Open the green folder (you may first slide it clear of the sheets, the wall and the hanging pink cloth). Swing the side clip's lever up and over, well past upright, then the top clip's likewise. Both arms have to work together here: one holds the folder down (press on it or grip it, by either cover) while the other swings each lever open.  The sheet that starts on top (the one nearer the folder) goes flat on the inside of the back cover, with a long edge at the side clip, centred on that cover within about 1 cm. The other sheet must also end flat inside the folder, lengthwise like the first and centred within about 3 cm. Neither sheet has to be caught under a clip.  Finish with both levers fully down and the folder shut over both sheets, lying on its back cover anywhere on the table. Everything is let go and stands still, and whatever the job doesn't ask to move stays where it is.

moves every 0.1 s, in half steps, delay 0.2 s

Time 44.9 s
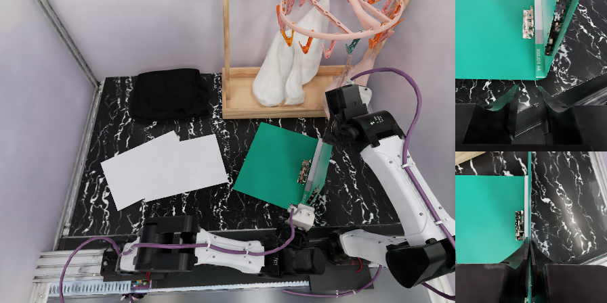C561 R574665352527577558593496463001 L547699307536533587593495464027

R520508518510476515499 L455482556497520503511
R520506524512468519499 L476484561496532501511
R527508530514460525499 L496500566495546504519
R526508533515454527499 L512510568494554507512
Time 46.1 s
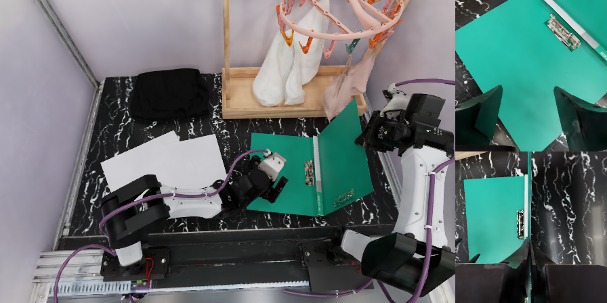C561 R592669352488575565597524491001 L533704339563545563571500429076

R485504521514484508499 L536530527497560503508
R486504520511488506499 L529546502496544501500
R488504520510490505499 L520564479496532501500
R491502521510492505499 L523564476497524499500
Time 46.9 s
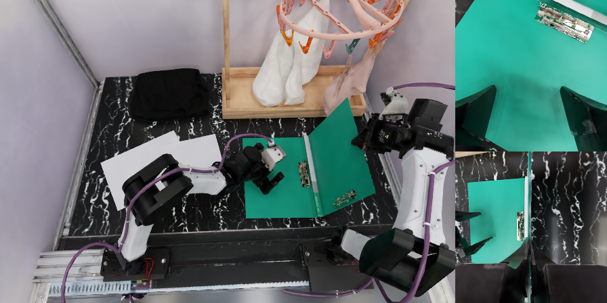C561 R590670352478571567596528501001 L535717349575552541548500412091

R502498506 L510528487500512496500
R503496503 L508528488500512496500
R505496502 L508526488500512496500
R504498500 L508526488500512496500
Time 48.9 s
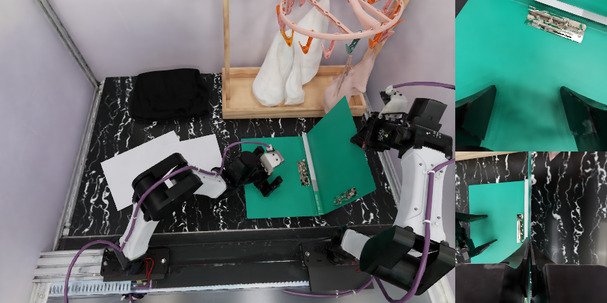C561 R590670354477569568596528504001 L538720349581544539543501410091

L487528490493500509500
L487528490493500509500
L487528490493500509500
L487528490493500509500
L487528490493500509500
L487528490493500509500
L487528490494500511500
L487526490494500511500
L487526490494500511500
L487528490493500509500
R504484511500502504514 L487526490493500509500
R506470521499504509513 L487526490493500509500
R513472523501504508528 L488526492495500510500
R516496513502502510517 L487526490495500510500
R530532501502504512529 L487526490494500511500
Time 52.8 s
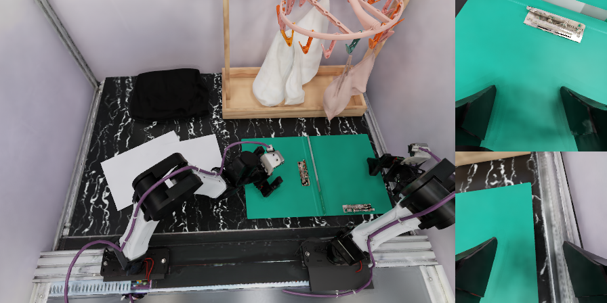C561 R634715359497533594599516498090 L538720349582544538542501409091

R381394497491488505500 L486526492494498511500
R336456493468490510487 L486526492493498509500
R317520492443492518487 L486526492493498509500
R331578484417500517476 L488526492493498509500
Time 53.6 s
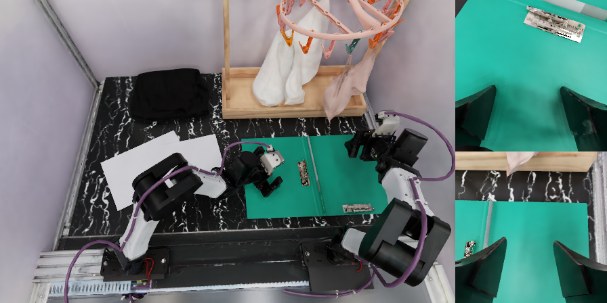C561 R601694365488554583599508509062 L538720349582544538542501409091

R387586464394514486485 L486526492494498511500
R389580462395512483476 L486526492494498511500
R390572459396512480485 L486526492494498511500
R428554453421512486489 L486526492494498511500
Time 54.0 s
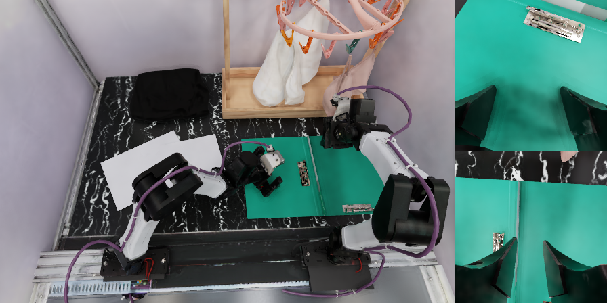C561 R580702369491585552599505509034 L538720349582544538542501409091

R469538441444514489500 L486526492493498509500
R504522432465514492500 L486526492493498509500
R513510450477512496500 L486526492494498511500
R508508467484508498500 L486526492494498511500
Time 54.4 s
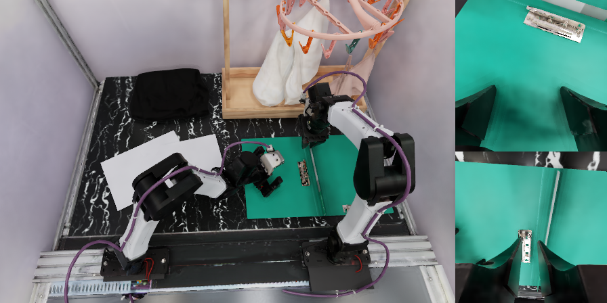C561 R567708369497597523600501508022 L538720349582544538542501409091

R504508473487506501500 L486526492494498511500
R503506480489506500500 L486526491494498511500
R501506485494504500500 L486526492493498509500
R499506492 L486526492494498511500
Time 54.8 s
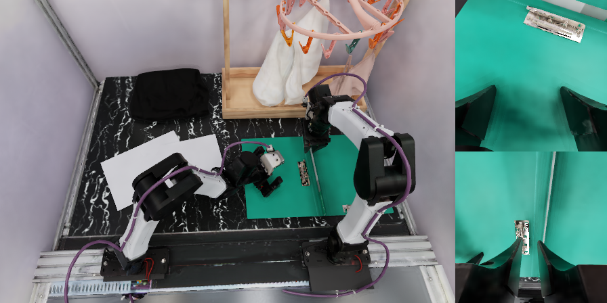C561 R569709365500599517600500504022 L538720349582544538542501409091

R499506496 L486526492494498511500
R499506498 L486526492494498511500
R499506498 L486526492494498511500
R499504498 L486526492493498509500
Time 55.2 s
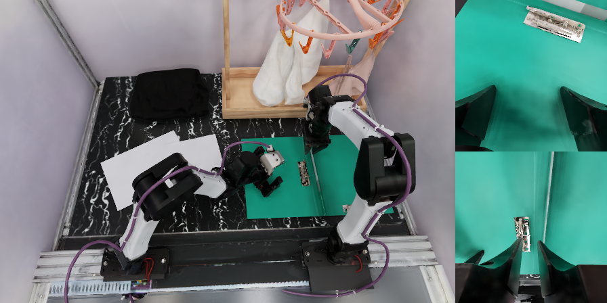C561 R569709364500599515600500503022 L538720349582544538542501409091

R499504498 L486526491493498509500
R499504498 L486526492494498511500
R499504498 L486526492494498511500
R499504498 L486528491494498511500
R499504498 L486526492493498509500
R499504498 L488526492493498509500
R497518497489498500500 L486526492494498511500
R495530498480498499500 L487526490494498511500
R490542497470498499500 L486526492494498511500
R489540500468500500500 L486526492493498509500
R491536504479500502500 L486526492494498511500
R493534503490500502500 L486526492494498511500
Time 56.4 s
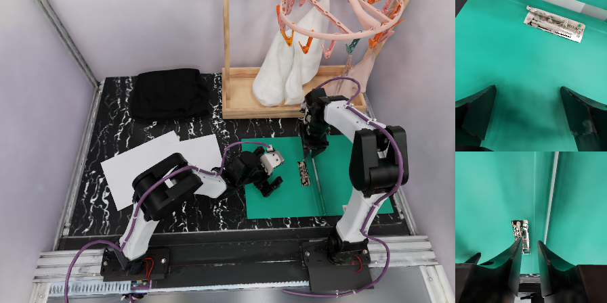C561 R569715363501600505600499503022 L538720349582544538542501409091

R492530501 L486526492494498511500
R493532505 L486526492493498509500
R493528498 L486526491494498511500
R493524494 L487526490494498511500
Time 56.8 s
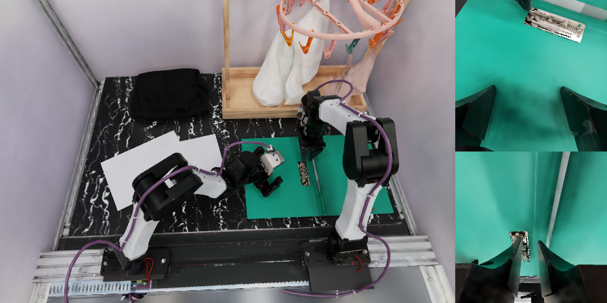C561 R569721363502600499600498503022 L538720349582544538542501409091

R494522490 L486526492494498511500
R494522485 L486526492493498509500
R494522485496500501478 L486526492493498509500
R494522485494500502478 L486526491494498511500
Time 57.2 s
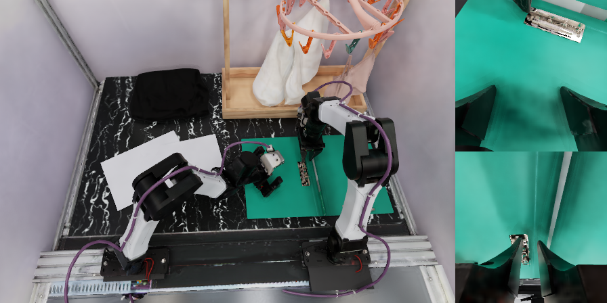C561 R569721363502600500600498503022 L538720349582544538542501409091

R497522486494500500486 L486526492494498511500
R504522488495500498500 L486526492494498511500
R503522486495498498500 L486526492494498511500
R503522486495498498500 L486526492494498511500
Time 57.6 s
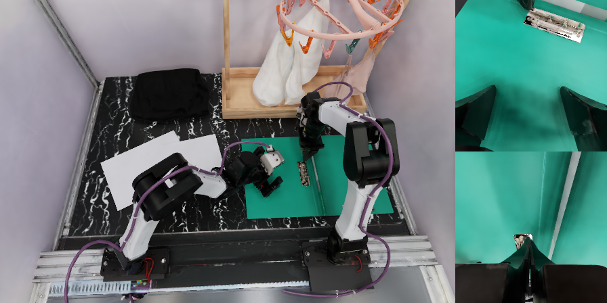C561 R567721363499600501600501502000 L538720348582544538542500409091

R504512488501500497500 L486526492495498510500
R503504490507500497500 L486526492495498510500
R504492488518500497500 L486526492494498511500
R503482486525500499500 L486526492494498511500
R504470481533500498500 L486526491494498511500
R501458485538500498500 L486526492494498511500
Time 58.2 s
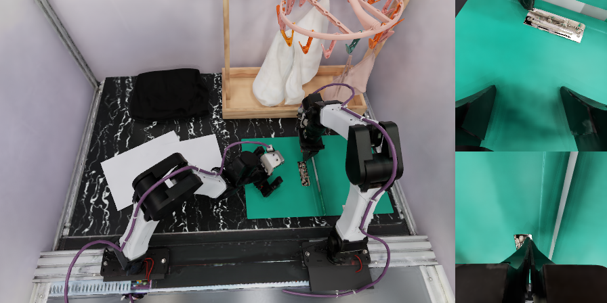C561 R567721363499600507600501502000 L538720348582544538542500409091

R497458508536500499500 L486526492494498511500
R492464524528500500500 L486526492494498511500
R492480529519500499500 L486526492494498511500
R494492517508500499500 L486526492494498511500
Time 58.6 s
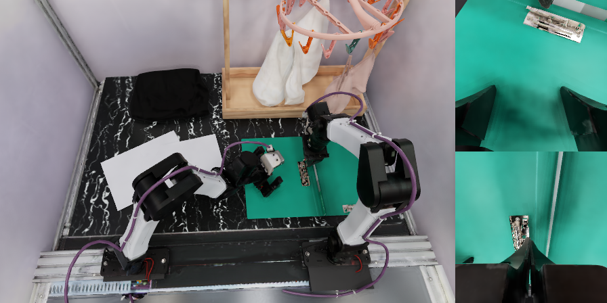C561 R569718357499598518600500503000 L538720348582544538542500409091

R494494511506500500500 L486526492494498511500
R495494508 L486526492494498511500
R495494508 L486526492494498511500
R498494505 L486526492495498510500
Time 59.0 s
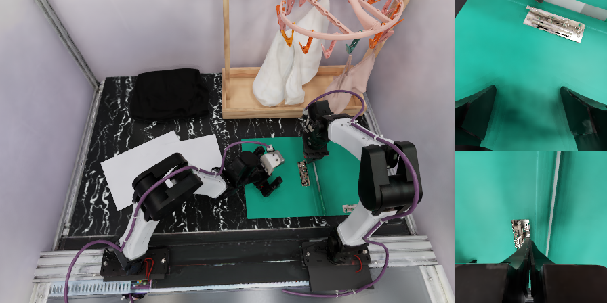C561 R568717359499597522600500503000 L538720348582544538542500409091

R500494504 L486526492494498511500
R499494503 L486526492494498511500
R501496502 L486526492494498511500
R501496502 L486526492494498511500
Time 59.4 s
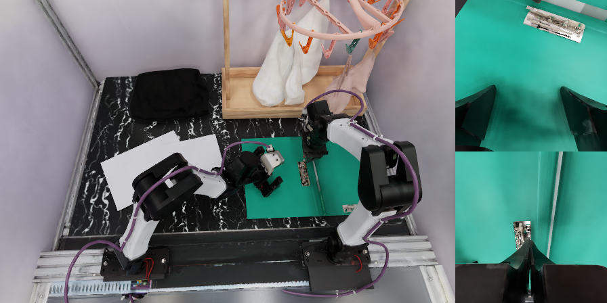C561 R568716360500597524600500503000 L538720348582544538542500409091

R501496502 L486526492494498511500
R501496502 L486526492494498511500
R501496502 L486526492494498511500
L486526492494498511500
L486526492494498511500
L486526492494498511500
L486526492494498511500
R498508505485500499514 L486526492493498509500
R498514511470500499510 L486526492494498511500
R496522517454500498518 L486526491494498511500
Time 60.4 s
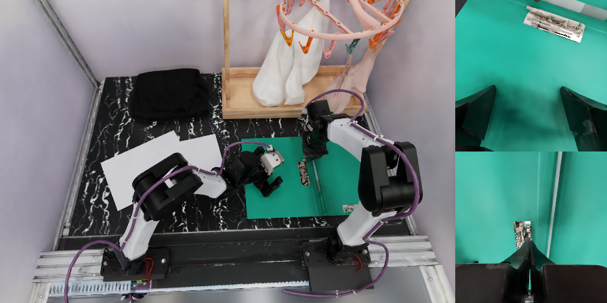C561 R568716360499597524600500503000 L538720348582544538542500409091

R495534510444500498508 L486526492494498511500
R499542486452500499507 L486526492494498511500
R501536470463500499500 L486526492494498511500
R503528464477500501500 L486526492495498510500
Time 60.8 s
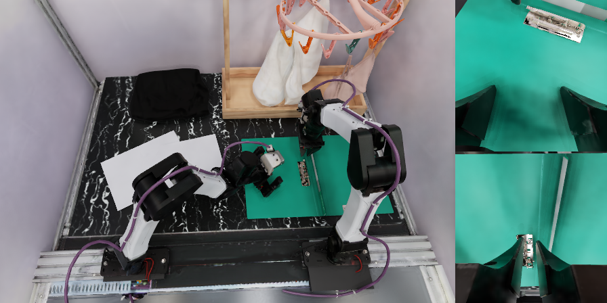C561 R567718367501599511600498503018 L538720348582544538542500409091

R501524476484500502500 L486526492495498508500
R502526482486500503500 L486526492494498511500
R500530478486500503500 L486526492494498511500
R500532478488500502500 L486528491494498511500
